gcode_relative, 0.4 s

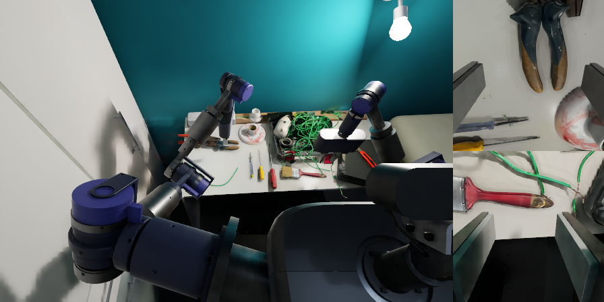R 417 -192 124, 0 0 -100, 0 -100 0, 40. L 560 213 96, 0 0 -100, 99 -15 0, 66. Camera -99 214 943, 56 0 -83, 0 -100 0

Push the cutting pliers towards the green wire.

T1 G91 G1 X0.0 Y0.0 Z0.0 A0.0 B0.0 C0.0 S38.7
T2 G91 G1 X9.6 Y10.1 Z-9.1 A0.0 B-0.1 C5.7 S65.3
